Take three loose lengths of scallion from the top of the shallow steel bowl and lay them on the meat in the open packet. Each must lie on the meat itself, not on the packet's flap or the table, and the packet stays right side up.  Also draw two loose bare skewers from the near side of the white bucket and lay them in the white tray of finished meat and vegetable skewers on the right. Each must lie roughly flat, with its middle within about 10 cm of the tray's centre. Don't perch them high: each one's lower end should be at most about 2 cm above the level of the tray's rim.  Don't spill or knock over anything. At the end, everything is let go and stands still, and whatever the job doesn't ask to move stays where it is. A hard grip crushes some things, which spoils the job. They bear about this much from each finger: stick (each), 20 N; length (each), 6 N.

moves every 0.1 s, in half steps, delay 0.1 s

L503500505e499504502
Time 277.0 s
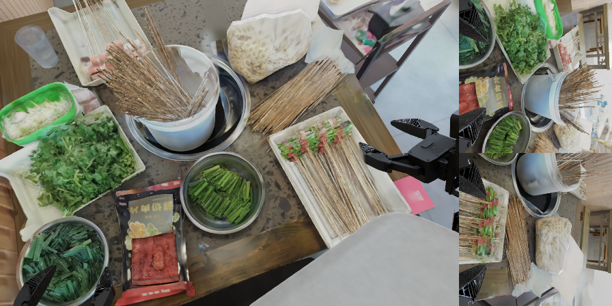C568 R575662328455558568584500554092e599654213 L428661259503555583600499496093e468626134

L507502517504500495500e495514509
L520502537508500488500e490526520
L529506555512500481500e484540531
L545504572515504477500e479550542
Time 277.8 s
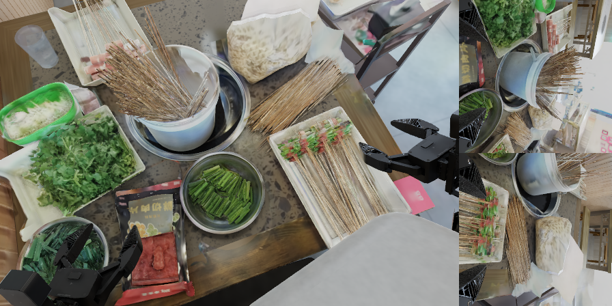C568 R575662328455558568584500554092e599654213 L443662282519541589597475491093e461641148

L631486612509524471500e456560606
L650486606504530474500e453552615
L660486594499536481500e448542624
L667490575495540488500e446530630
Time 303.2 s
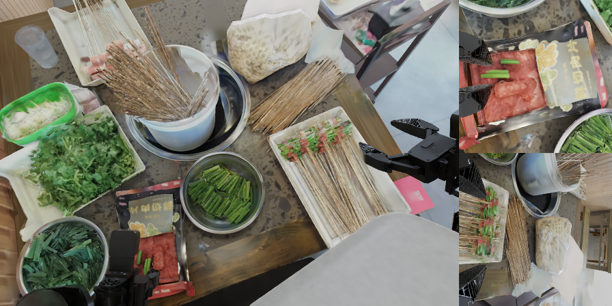C568 R575662328455558568584500554092e599654213 L446706255498595531600504493027e414628170

L493434454
L493430441
L491458462e497460461
L491486487e495480488
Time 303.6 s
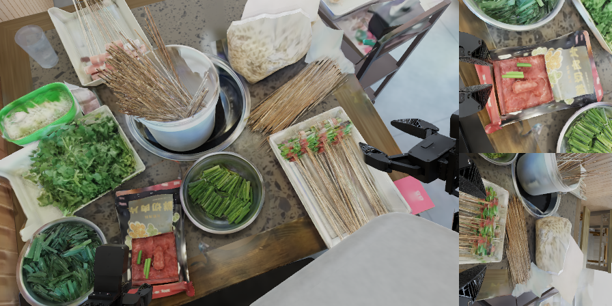C568 R575662328455558568584500554092e599654213 L445693247498595531600504493027e412620163

hold
hold
hold
hold
R471500500506500502460
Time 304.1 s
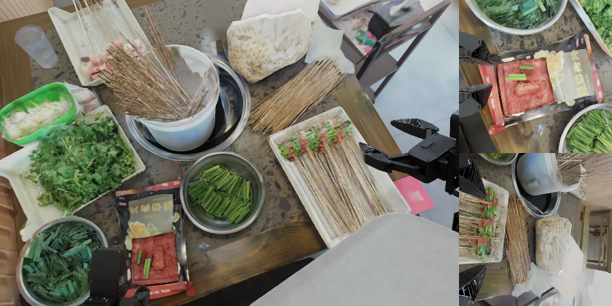C568 R575662328455558568584500554092e599654213 L445692246497595531600505493027e412618161

R440500499512500502460
R418502494513498504460
R447502495507498504460e495492469
R449504495507500504460e507488469
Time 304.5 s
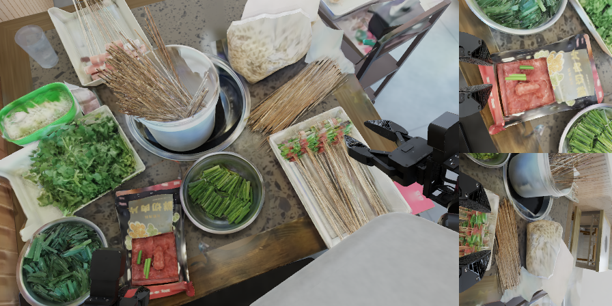C568 R565662329455552573584497554051e591654206 L445692246497595531600505493027e412618161

R442502497512500502467
R417504490511498503481
R448506491506498502493
R446506492507498504500e516488482
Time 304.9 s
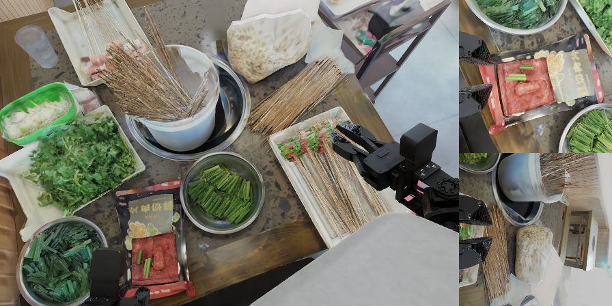C568 R555662329455545577585494553015e590652200 L445692246497595531600505493027e412618161

R438504498511500503500e520488481
R421510491510496503500
R448506493506496502500
R447504495508498502500
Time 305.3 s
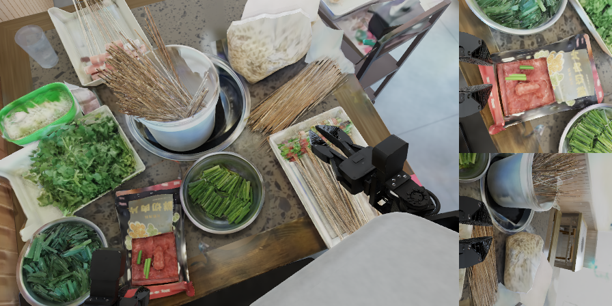C568 R542662329453538580584492553014e593650197 L445692246497595531600505493027e412618161

R438502498511500503500e529496502
R419508492511498505500e534498510
R448508491506498500500
R445506494508498502500
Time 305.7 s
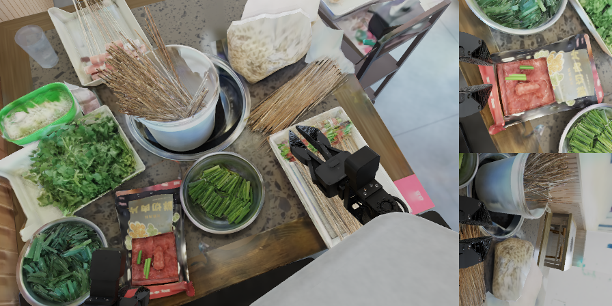C568 R532661329453531583585489552014e595650197 L445692246497595531600505493027e412618161

R435500499512500502500e518506524
R420504495511498503500e521510535
R445500494508496502500
R447502495510496503500
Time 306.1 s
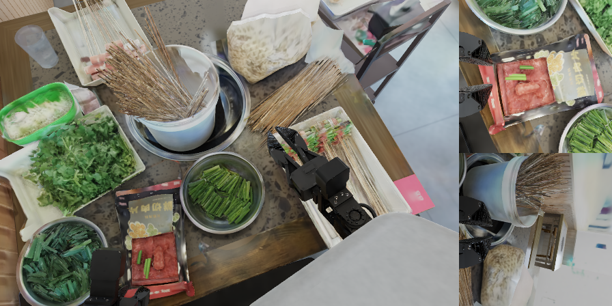C568 R519662328453524585585487551014e598651202 L445692246497595531600505493027e412618161

R437500500514500502500e505512539
R420506497512498502500e503516551
R445500496508496500500
R447498497510498503500
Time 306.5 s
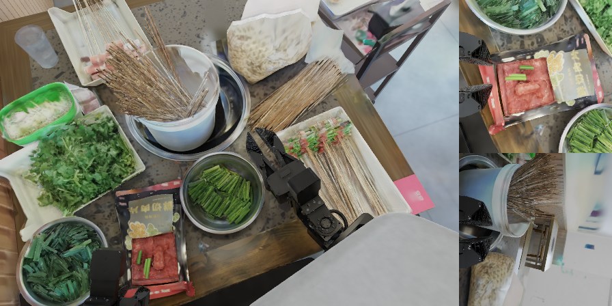C568 R508662328452517586585484550014e597654208 L445692246497595531600505493027e412618161

R438500498513500504500e491514545
R420504495513498504500e485516558
R447500497508498500500
R446498498508498500500
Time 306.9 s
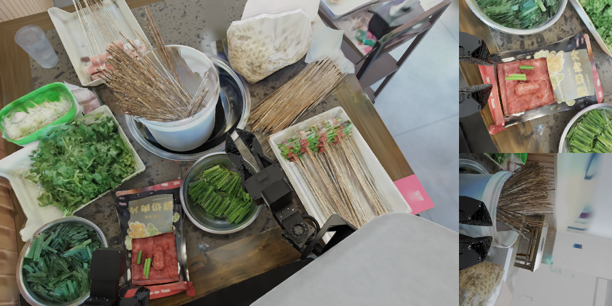C568 R497662328452508587586482548014e595656216 L445692246497595531600505493027e412618161

R435498499512500502500e475512549
R421500497513498504500e469512562
R447500497510496501500
R448500499510498501500
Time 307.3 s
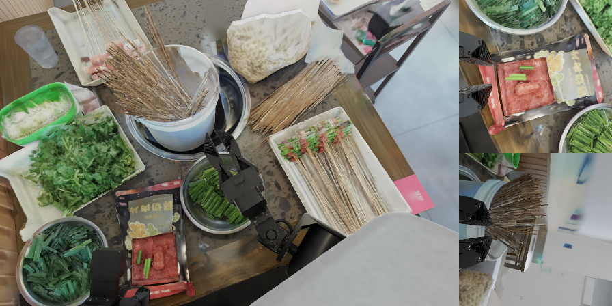C568 R486662328452501588586479547014e590658223 L445692246497595531600505493027e412618161

R435498499514500502500
R426500497511500503500e457504558
R451502498508500502500e480500559
R456496499510496501500
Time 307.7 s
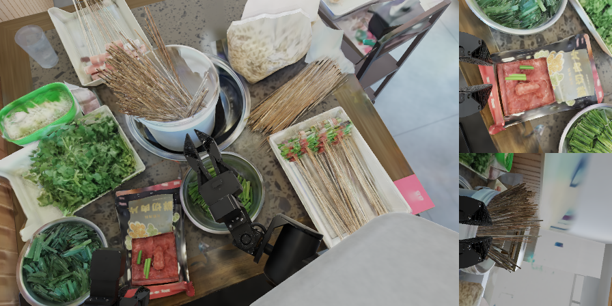C568 R474662327453494588587478545014e582659230 L445692246497595531600505493027e412618161

R459500498508498500500
R461500499506500500500
R467498498506500502500e485494543
R475498499e493494550
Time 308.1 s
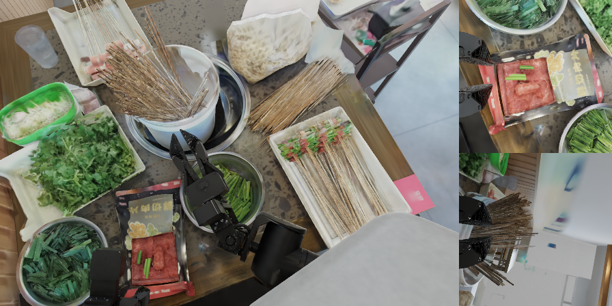C568 R467662327453489587587476544014e577658236 L445692246497595531600505493027e412618161

R477496499506498500500
R482498497
R486500498
R486498498502498501500e498494533
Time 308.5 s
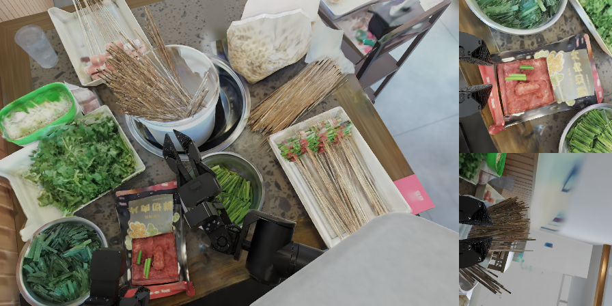C568 R464662327453487587587475543014e576658242 L445692246497595531600505493027e412618161

R487498500504498499500e498492541
R487496500505498497500
R488498498
R494500498
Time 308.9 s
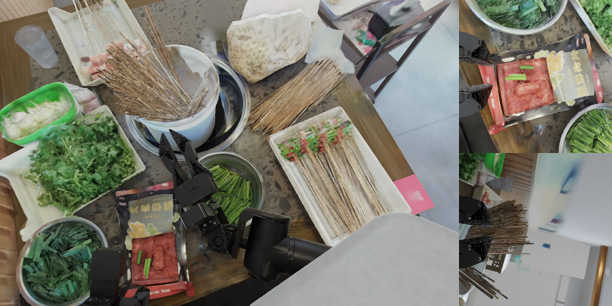C568 R461662327452485586586474543014e575656247 L445692246497595531600505493027e412618161

Re500496515
Re500496515
hold
hold
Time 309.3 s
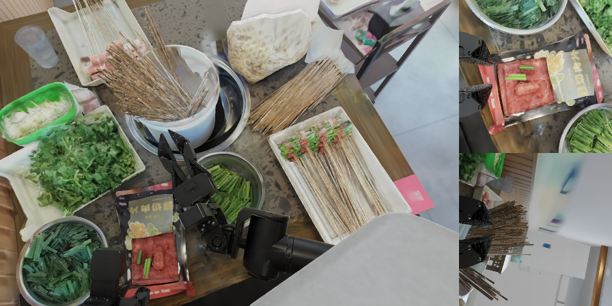C568 R461662327452485586586474543014e575656248 L445692246497595531600505493027e412618161

hold
hold
R492496512
R488492519502502501500
R490492518
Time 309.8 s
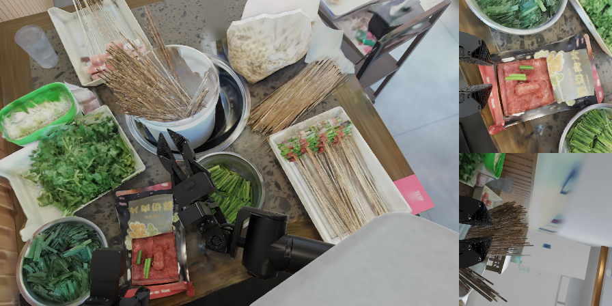C568 R460661328452485587586474543014e574656249 L445692246497595531600505493027e412618161

R493494517e493490529
R493494517e496488534
R492492514
R495496509
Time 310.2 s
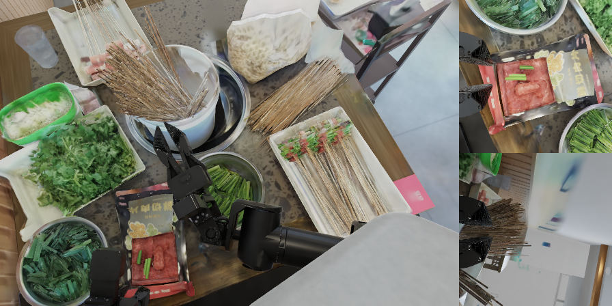C568 R458660331453485587587474542014e572654253 L445692246497595531600505493027e412618161

R496500507
R493496508e497490524
R495496511e497488530
R493494510
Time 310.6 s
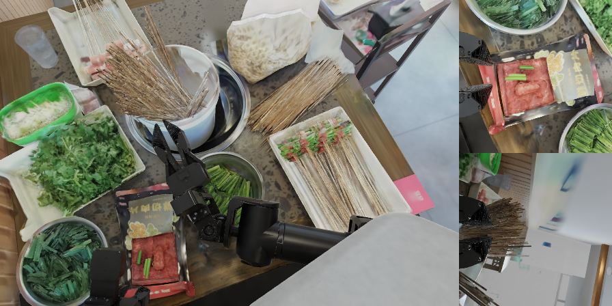C568 R457660333453485587587474542014e571653255 L445692246497595531600505493027e412618161

R496500507
hold
hold
hold
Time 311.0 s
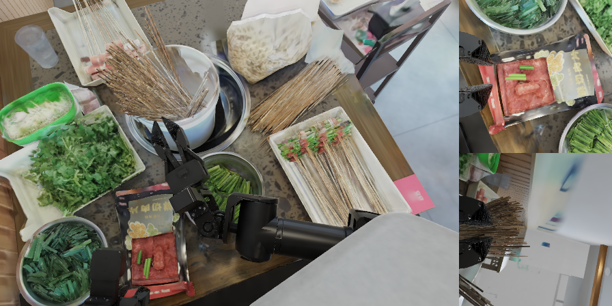C568 R457660334453485587587474542014e571652258 L445692246497595531600505493027e412618161

hold
R498498499499500502495
R500498500499500502495
R500500500500500500494
R502500501500500500495
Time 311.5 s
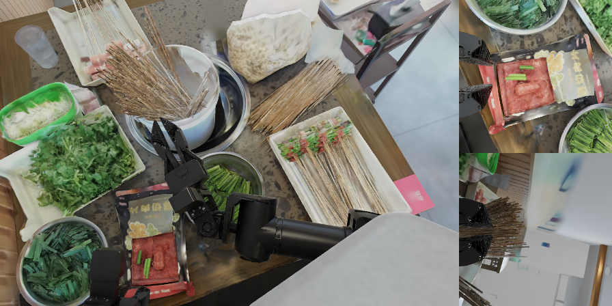C568 R456659334453484587587475543009e570652258 L445692246497595531600505493027e412618161

R502500501500500500495
hold
hold
hold
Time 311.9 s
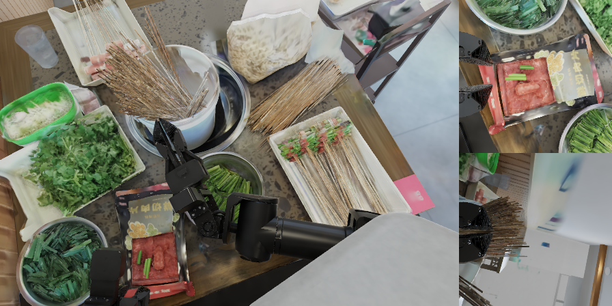C568 R457659334453484587587474543003e571652258 L445692246497595531600505493027e412618161

hold
R500488494500500500505
R500476487
R497456474
R497444468
R496424457500486494500e540490527
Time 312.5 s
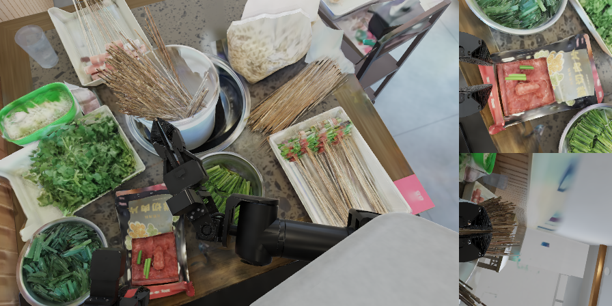C568 R456653331453485587587474542003e573652259 L445692246497595531600505493027e412618161

R495414453498472487500e562482544
R496398451500466485500
R497394449502466488500
R498394451502466486500
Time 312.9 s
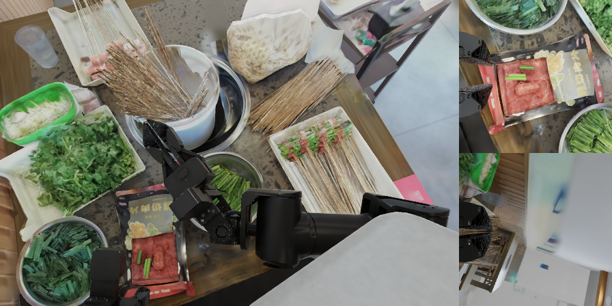C568 R455639321436493577574466558003e582649266 L445692246497595531600505493027e412618161

R497394453502466486500
R497390453502466486500
R499392456502468486500
R499390456502468486500e482462545
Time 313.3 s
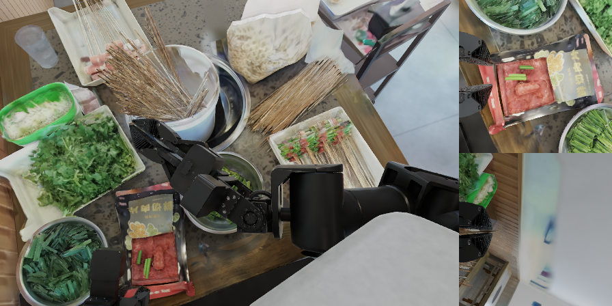C568 R454621311419503559552459575003e587641276 L445692246497595531600505493027e412618161

R501390456502468486500e470460545
R501388456502468488500
R498386458502468488500
R500424479502482494500
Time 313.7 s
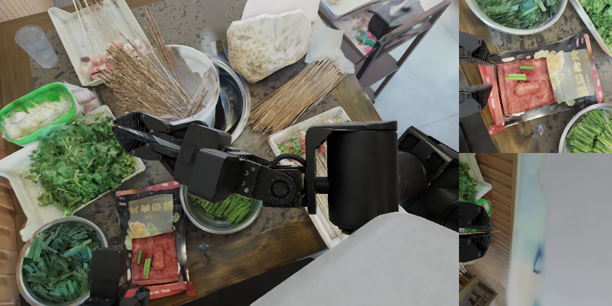C568 R454603300408515537527455585003e582632286 L445692246497595531600505493027e412618161

R501458502
R501498504
hold
hold
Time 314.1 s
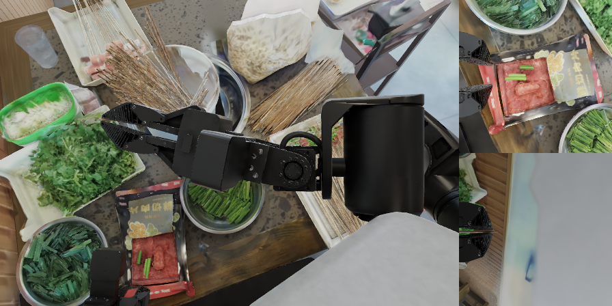C568 R454596299407515532522454586003e579628289 L445692246497595531600505493027e412618161

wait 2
R528502511493502502500
R557506519484504504500
R572508526480506502500
R543504517489504503500
R545500518489504503500e544502492
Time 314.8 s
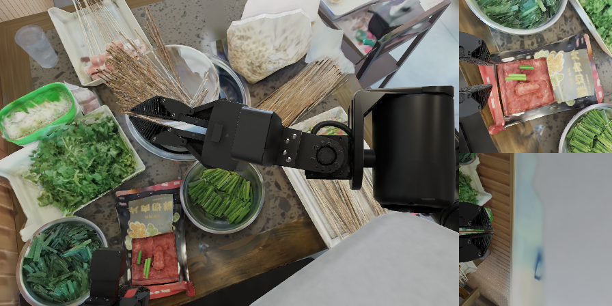C568 R464597302407517533525462589003e585631287 L445692246497595531600505493027e412618161

R558506515483502501500e555502489
R572502530482506503500
R544502520489504503500
R545506518489504503500
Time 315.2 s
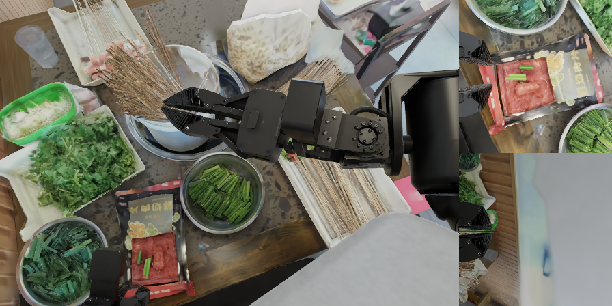C568 R474598306408520533527472592003e594632284 L445692246497595531600505493027e412618161

R557508517483502501500e561496483
R571506528480506502500e575490479
R545502524489506501500
R544508521487506500500
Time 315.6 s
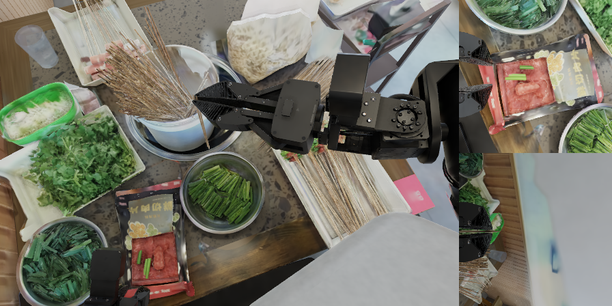C568 R484599308408522532528481594003e604631281 L445692246497595531600505493027e412618161

R556514521484506499500
R571520534480508498500e564486473
R544512520488504498500e549484483
R541518523487508496500
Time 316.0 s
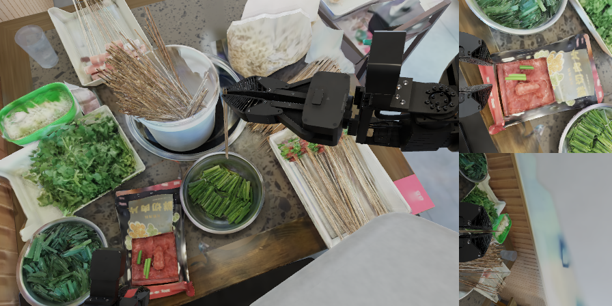C568 R495602313409526532531492595003e613630277 L445692246497595531600505493027e412618161

R550526521481508494500
R561530533480510492500
R559534532480512490500e554462487
R557540532479512487500e556454488
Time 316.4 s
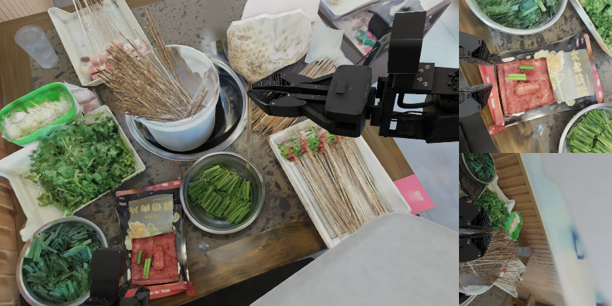C568 R505607317412535533536502593003e620626275 L445692246497595531600505493027e412618161

R548540527481510488500
R544544526481512486500
R544550526478512483500
R535540523483508487500
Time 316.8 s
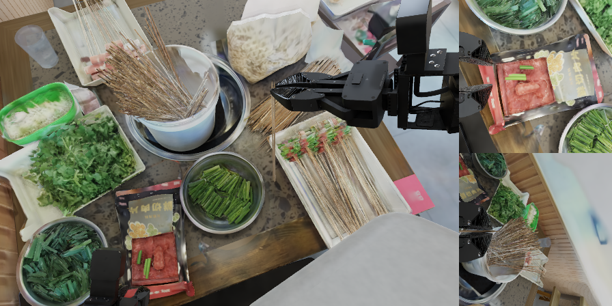C568 R515615323419547534544511589003e628618273 L445692246497595531600505493027e412618161

R534540525484510485500e524456503
R539550524480512482500e525448506
R533540522486510485500
R532540520485510487500
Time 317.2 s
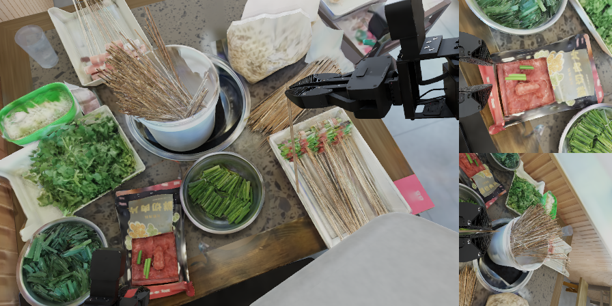C568 R523623327427560533552517584003e632610275 L445692246497595531600505493027e412618161

R539548524480512484500
R533540522483508487500
R531538522483508487500
R539548524480512482500e497466518
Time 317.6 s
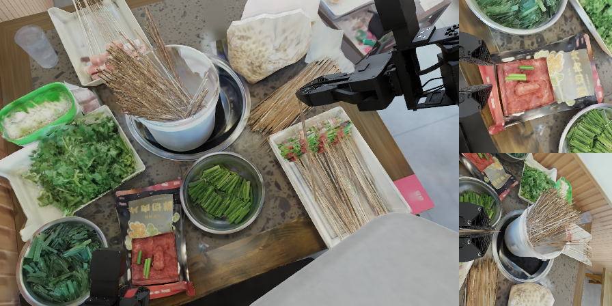C568 R530631332436570530559521578003e632606277 L445692246497595531600505493027e412618161

R532540520486510485500e500468515
R533538522486510485500
R539548524480512484500
R529540521483508487500
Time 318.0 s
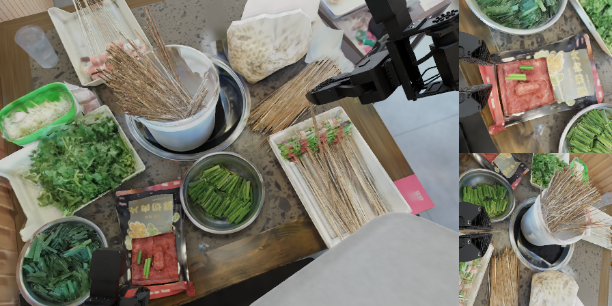C568 R537640336447581525567522570003e631601280 L445692246497595531600505493027e412618161

R526542518483508487500
R532552520480510484500e480480523
R528548517483508487500e484478520
R526548516485506487500
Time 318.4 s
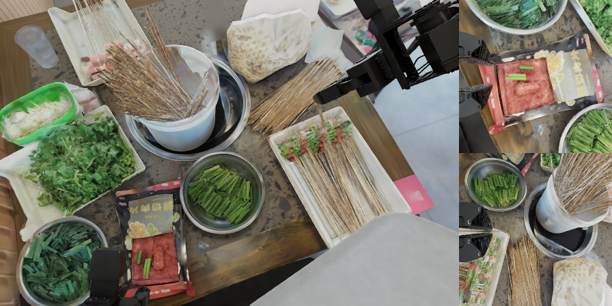C568 R543649340456588518574524563003e626599285 L445692246497595531600505493027e412618161

R525560516482508484500
R523562513481508486500
R516564509481504488500
R514570508481504488500e460494528
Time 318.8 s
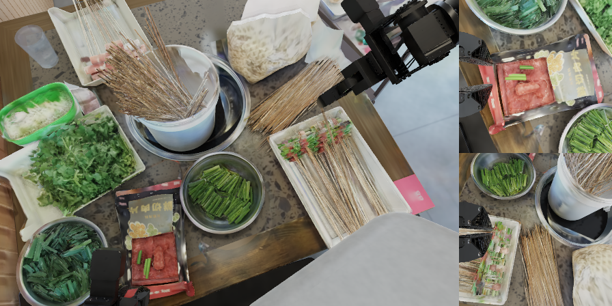C568 R549660343466594509579524556003e621598290 L445692246497595531600505493027e412618161

R510576507481504488500e456492529
R510574507485504487500
R504574501484500489500
R499570496484500491500
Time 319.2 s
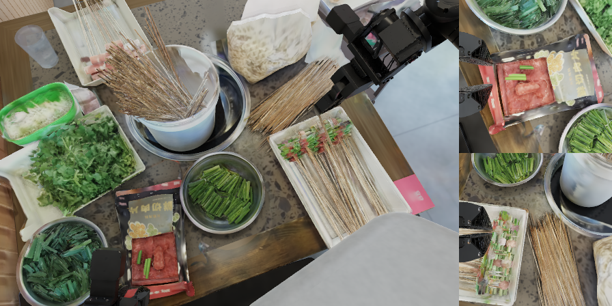C568 R551674345473596498582524552003e612598295 L445692246497595531600505493027e412618161

R499548498489500495500e466494515
R499540498491500495500e475486513
R505536504493500494500
R502536501493500494500
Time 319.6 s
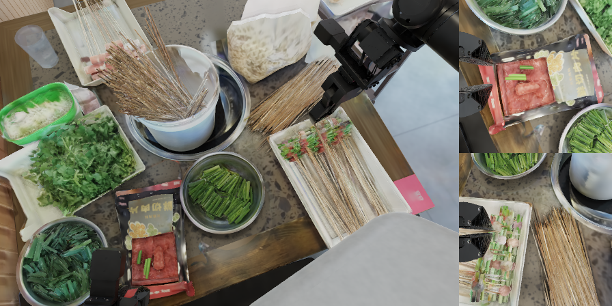C568 R550683344476597491583525550003e605599298 L445692246497595531600505493027e412618161

R501530498495500496500
R501524498495500496500
R501520498e483484507
R498516499e487478509
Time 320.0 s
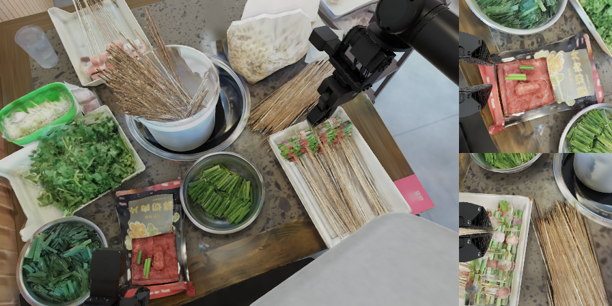C568 R551689344479597487584525549003e599599299 L445692246497595531600505493027e412618161

R508514502497498495500
R508514500
R500512500
R502512499498500499500
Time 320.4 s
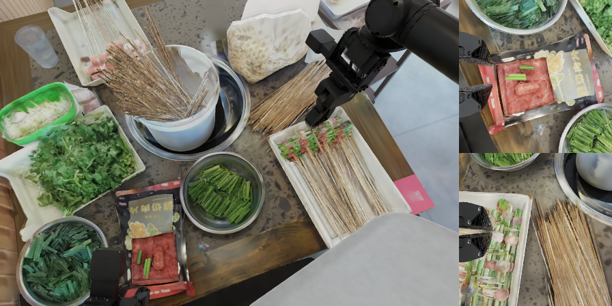C568 R550692344480597484584525549003e596596301 L445692246497595531600505493027e412618161

R501512498
R501508498e493488504
R500506500e494488505
R506502502
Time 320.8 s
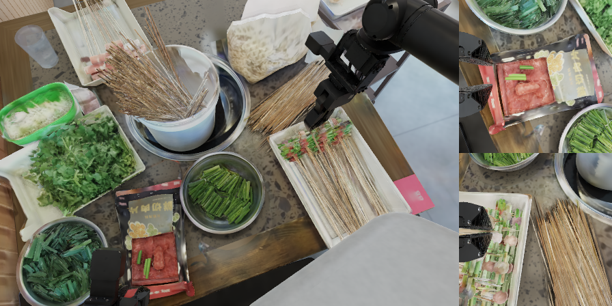C568 R550693344479596483584527548003e596596301 L445692246497595531600505493027e412618161

hold
hold
hold
hold
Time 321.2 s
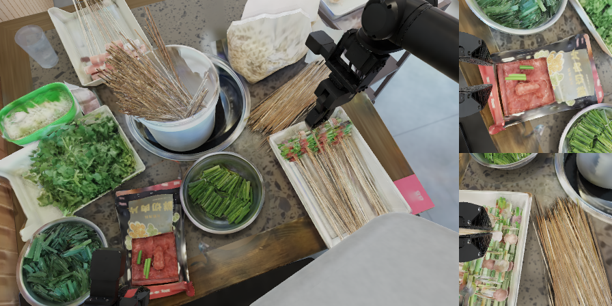C568 R551693344480597484584526548003e595595301 L445692246497595531600505493027e412618161

hold
hold
hold
hold
R498500499500500500518
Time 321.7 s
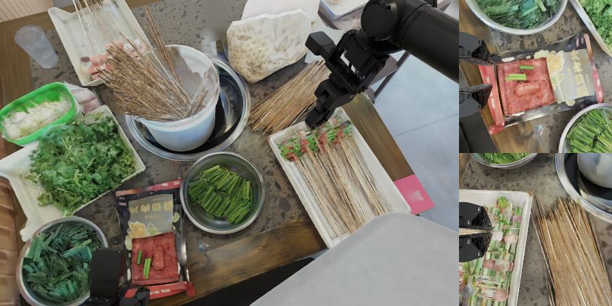C568 R551694344480597484584525548003e595595301 L445692246497595531600505493027e412618161

R498500499500500500518
R500500500501500498514
R502500501500500500505
hold
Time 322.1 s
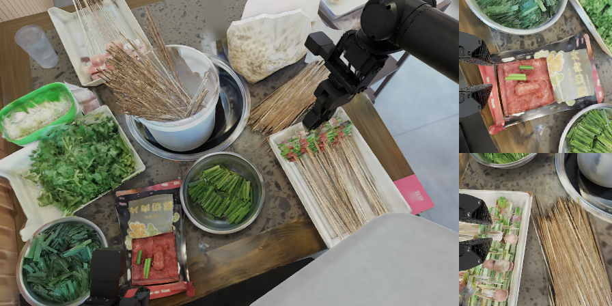C568 R551694344481597484584525548018e595595301 L445692246497595531600505493027e412618161

hold
hold
R502484501
R500470500
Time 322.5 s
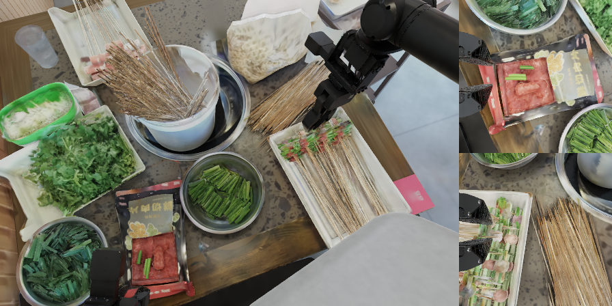C568 R551693344480597484584525548019e595595301 L445692246497595531600505493027e412618161

R499446502
R498432501
R496418505
R497412503e506442502
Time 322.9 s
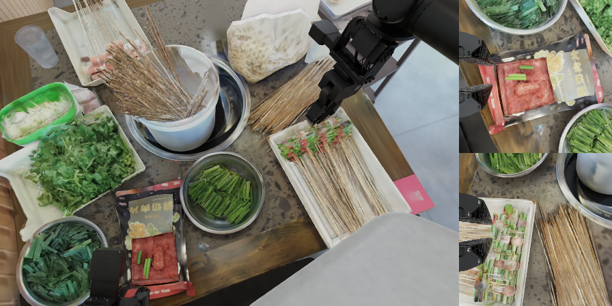C568 R551685344481597483584525548019e597591301 L445692246497595531600505493027e412618161

R499442504e504454501
R508480507
R506502500
hold
